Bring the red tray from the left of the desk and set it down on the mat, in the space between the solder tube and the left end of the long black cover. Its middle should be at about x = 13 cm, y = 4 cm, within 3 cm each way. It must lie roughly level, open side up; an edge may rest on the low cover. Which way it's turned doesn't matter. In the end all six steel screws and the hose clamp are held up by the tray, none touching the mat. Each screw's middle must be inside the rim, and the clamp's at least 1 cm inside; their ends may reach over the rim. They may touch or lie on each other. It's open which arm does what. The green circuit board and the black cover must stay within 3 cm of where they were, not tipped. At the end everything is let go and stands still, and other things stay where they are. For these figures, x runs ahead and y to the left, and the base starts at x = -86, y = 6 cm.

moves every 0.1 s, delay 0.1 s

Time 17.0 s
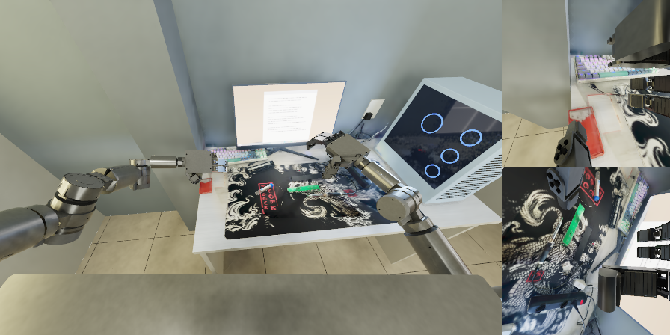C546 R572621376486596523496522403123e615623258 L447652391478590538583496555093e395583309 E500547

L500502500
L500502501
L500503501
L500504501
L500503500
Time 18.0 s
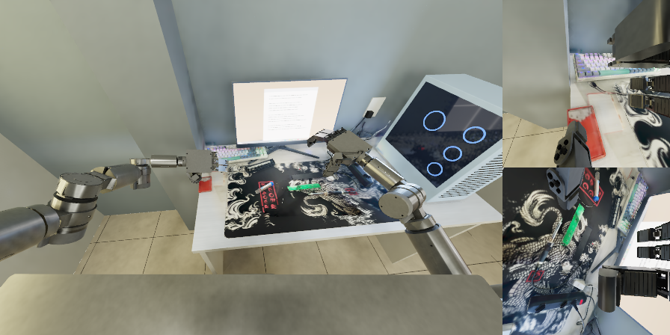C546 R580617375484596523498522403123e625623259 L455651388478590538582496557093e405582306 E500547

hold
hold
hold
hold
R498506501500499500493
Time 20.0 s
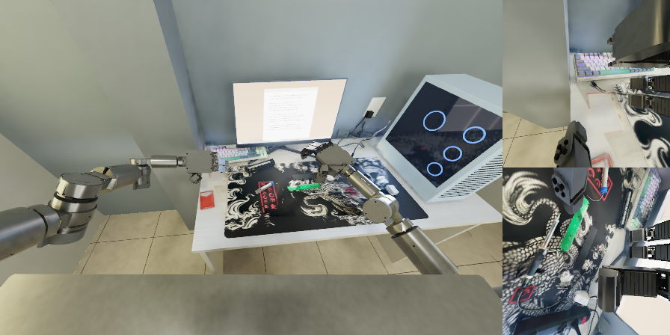C546 R575636378485596523498523403095e625623258 L455651388478590538582496557093e405582306 E500547

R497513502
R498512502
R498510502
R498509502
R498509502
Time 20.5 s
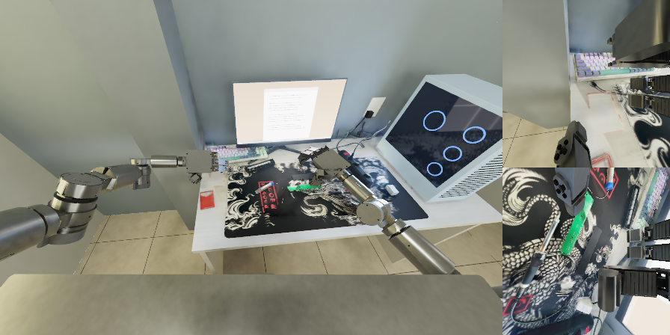C546 R574643379485596523498523403092e628622260 L455651388478590538582496557093e405582306 E500547

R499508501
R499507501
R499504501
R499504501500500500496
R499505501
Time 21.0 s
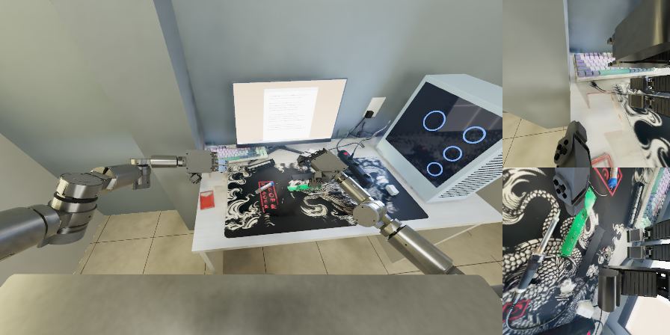C546 R573646380485596523498523403092e629621261 L455651388478590538582496557093e405582306 E500547

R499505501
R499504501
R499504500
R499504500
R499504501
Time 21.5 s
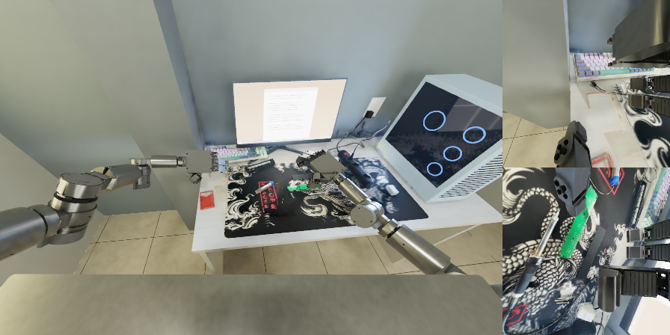C546 R573648380485596523498523403089e630621262 L455651388478590538582496557093e405582306 E500547

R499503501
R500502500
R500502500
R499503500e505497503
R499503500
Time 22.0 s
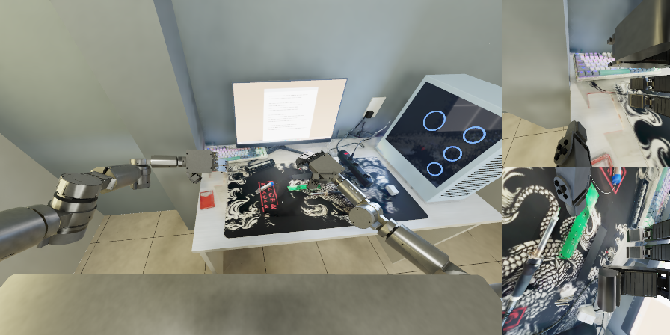C546 R573649380485596523498523403089e630620263 L455651388478590538582496557093e405582306 E500547

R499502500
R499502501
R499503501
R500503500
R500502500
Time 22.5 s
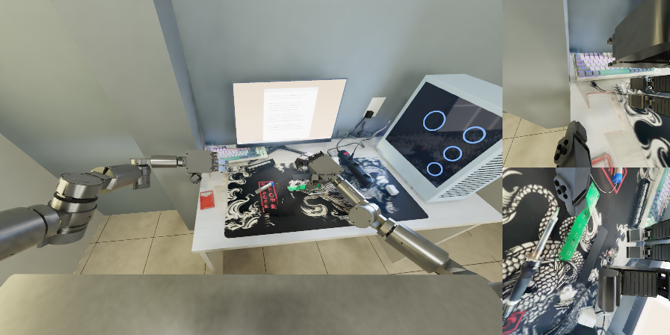C546 R572651381485596523498523403089e631619264 L455651388478590538582496557093e405582306 E500547

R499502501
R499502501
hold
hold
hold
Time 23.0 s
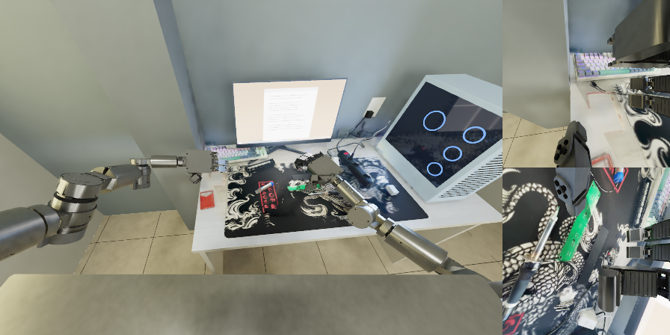C546 R572652381485596523498523403089e632619265 L455651388478590538582496557093e405582306 E500547

hold
R503505501
R505511502
R506512502
R504507501
R503507502
R503508502
